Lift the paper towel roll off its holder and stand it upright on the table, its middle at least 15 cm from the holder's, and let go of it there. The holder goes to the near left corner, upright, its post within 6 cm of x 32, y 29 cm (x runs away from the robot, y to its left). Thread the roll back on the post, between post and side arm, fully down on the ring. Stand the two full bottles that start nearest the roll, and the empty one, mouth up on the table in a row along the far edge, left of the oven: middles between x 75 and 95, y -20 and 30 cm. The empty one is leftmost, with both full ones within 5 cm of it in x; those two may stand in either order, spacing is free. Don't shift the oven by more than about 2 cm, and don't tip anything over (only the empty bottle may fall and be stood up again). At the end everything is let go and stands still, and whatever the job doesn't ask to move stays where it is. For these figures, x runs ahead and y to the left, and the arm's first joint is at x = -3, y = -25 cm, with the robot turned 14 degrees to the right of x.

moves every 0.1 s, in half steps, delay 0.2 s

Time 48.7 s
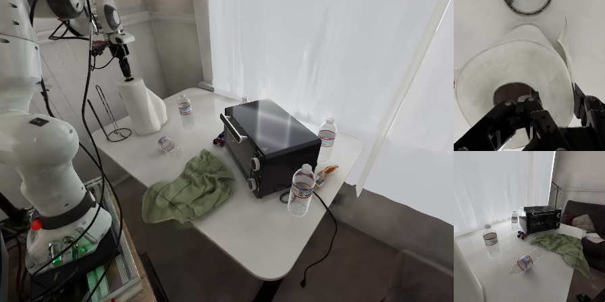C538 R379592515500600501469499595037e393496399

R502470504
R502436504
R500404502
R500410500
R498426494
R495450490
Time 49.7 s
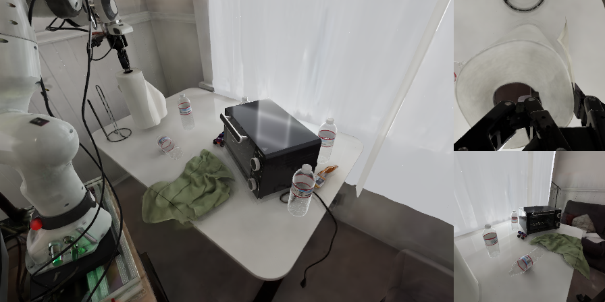C538 R380584517501600502470499595037e392495398

R494478492
R496486494
R496496496
hold
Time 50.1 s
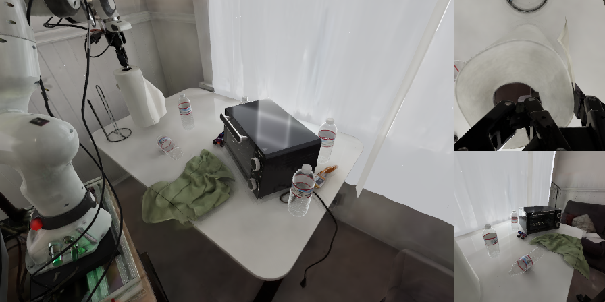C538 R379580515502600501470500595037e392494397

R500506500
R502506500
R502506500
R502506500
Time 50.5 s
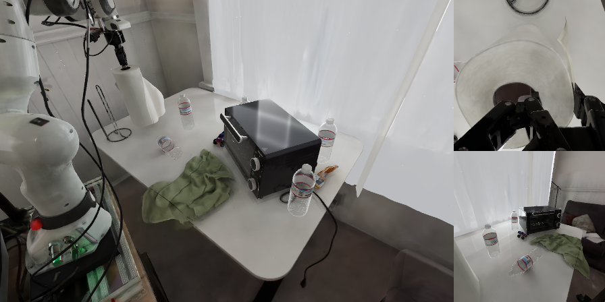C538 R379579515501600500469500595037e392494397

R500506500
R500506500
R498504500
hold
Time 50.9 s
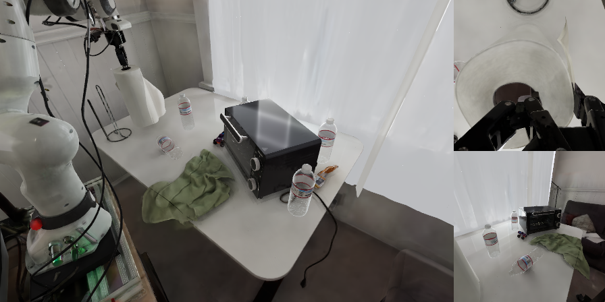C538 R379580515501600500469500595037e392494397

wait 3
R508466496502504500490
R513432489502508500490
R523388479500524502490
R526354467500540500490
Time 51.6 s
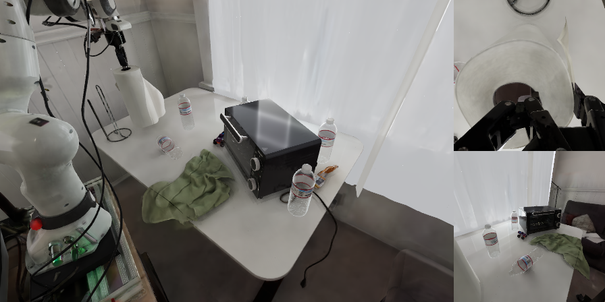C538 R379579515500600500470500595037e392493396

R524334463498552500490
R520330463498556500490
R510332465498558500490
R503338472498560500490
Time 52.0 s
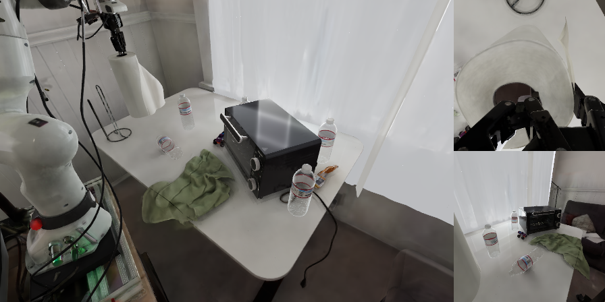C538 R383558511499600500489500599037e392490391

R489342479498560500490
R477346483500560500490
R459364490500556502490
R450382497500552502490
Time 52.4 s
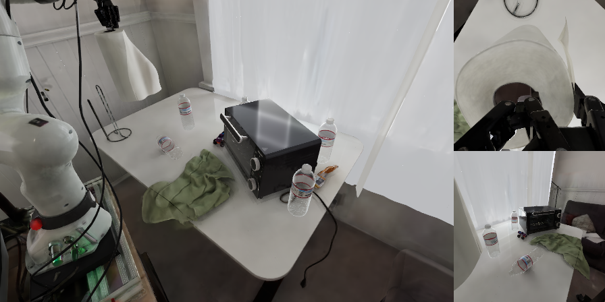C538 R383534505499600500516500599037e390488389

R432416503498548502490
R421444512498546502490
R423468516498540500490
R429492520500536500490
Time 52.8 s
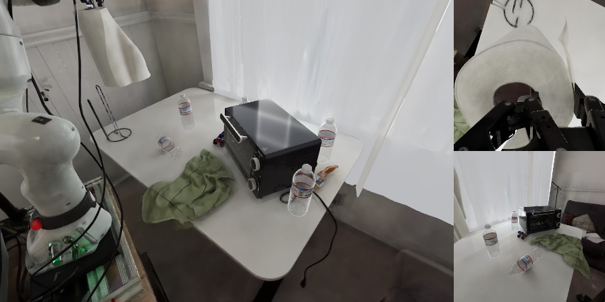C538 R374518502498600501538500593037e387490391

R441506519500532498490
R453512514500528496490
R463512512500524496490
R469508512502522496490
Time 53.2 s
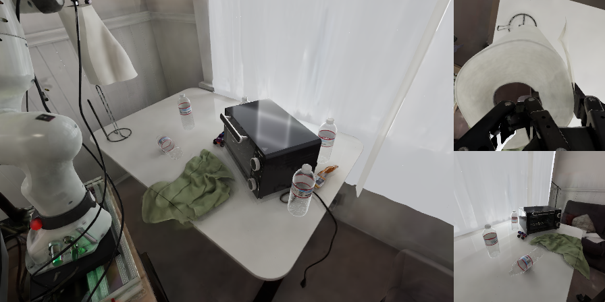C538 R363517503496600500549501587037e384493395

R477506513502520496490
R485504513504516496490
R487504515504512496490
R487502515504510496490
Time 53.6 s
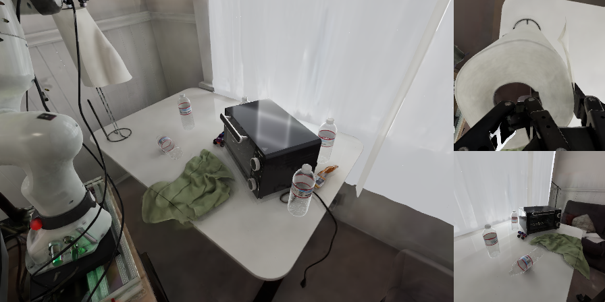C538 R357519503496600499555503583037e382493396

R485504515504508496490
R483504515504508496490
R485502515504508496490
R491500516504508496490
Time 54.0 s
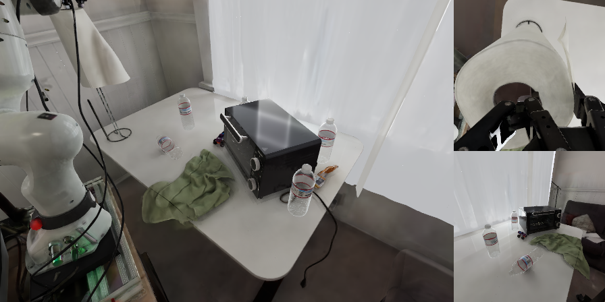C538 R355519503496600499556503583037e381493396

R495500516506508496490
R499498516506508496490
R501498516506508496490
R501500514504506494490
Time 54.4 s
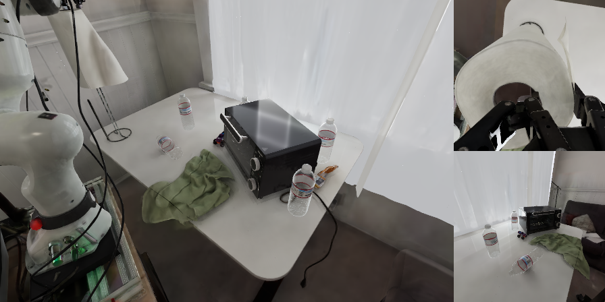C538 R354519503496600499556503583037e381494396

R503500514504506494490
R503500514504506496490
R501498512504504498490
R502498508
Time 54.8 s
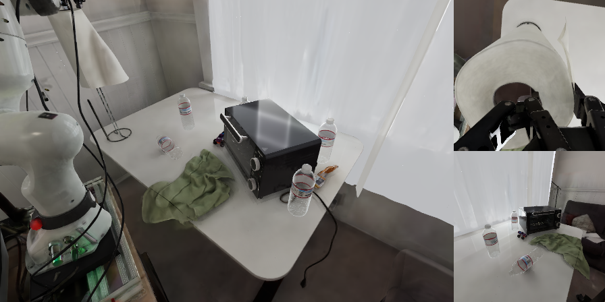C538 R354520504497600500558501582037e380494396

R502498504
hold
hold
hold
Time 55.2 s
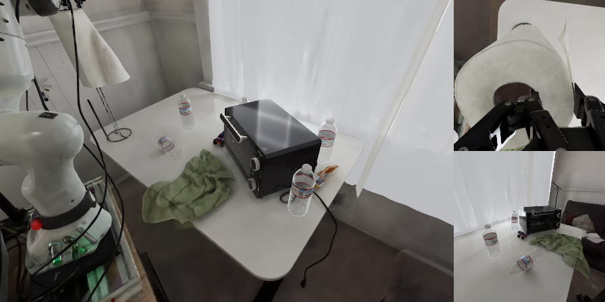C538 R354519505498600502559500581037e380494397

hold
R500508498
R500516498498500502490
R500530500
R500542498
R500552496
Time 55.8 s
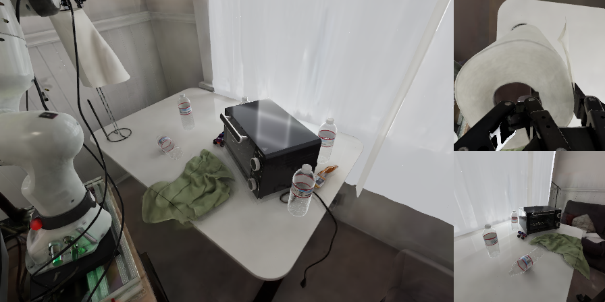C538 R354520505498600502559500581037e380494397

R502554494
R503568490494500502490
R503582486492500502490
R503580484492500502490
